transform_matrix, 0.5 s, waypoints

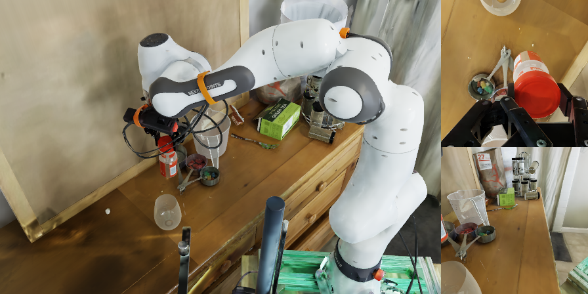R 250 529 195, 1 1 -100, 31 95 1, 52. Camera -651 330 1091, 71 3 -71, 5 -100 0
matrix: -0.952 0.307 0.010 0.250 0.307 0.952 0.007 0.529 -0.007 0.010 -1.000 0.195; gripper: 0.052

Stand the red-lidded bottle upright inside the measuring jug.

matrix: -0.953 0.304 0.000 0.392 0.304 0.953 -0.009 0.442 -0.003 -0.008 -1.000 0.262; gripper: 0.011
